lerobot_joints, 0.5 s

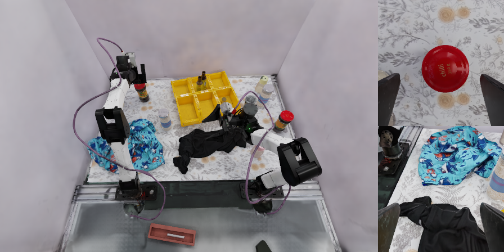R joints 20 82 36 48 -77 3, 231 -42 216, -13 99 0, 99 13 0, 90. L joints 3 124 115 -30 0 0, 585 338 185, 78 4 -62, 6 -100 0, 90. Camera -188 19 949, 51 2 -86, -1 -100 -3
{"right_j1.pos": 20.2, "right_j2.pos": 81.8, "right_j3.pos": 36.2, "right_j4.pos": 48.5, "right_j5.pos": -76.7, "right_j6.pos": 3.4, "right_grip.pos": 99, "left_j1.pos": 2.7, "left_j2.pos": 123.6, "left_j3.pos": 115.2, "left_j4.pos": -30.1, "left_j5.pos": 0.0, "left_j6.pos": 0.2, "left_grip.pos": 100}

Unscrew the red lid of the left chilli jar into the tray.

{"right_j1.pos": 20.6, "right_j2.pos": 81.4, "right_j3.pos": 36.2, "right_j4.pos": 47.1, "right_j5.pos": -77.4, "right_j6.pos": 3.2, "right_grip.pos": 100, "left_j1.pos": 2.2, "left_j2.pos": 124.0, "left_j3.pos": 114.9, "left_j4.pos": -32.1, "left_j5.pos": -0.3, "left_j6.pos": 0.3, "left_grip.pos": 100}
